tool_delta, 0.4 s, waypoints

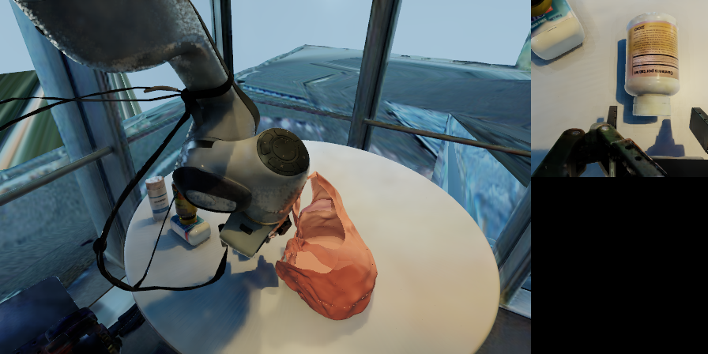R -26 476 492, -14 88 45, 96 0 29, 69. Camera 525, 1 53 85, 100 -1 0

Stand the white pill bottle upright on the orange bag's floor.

R500502524500500500499
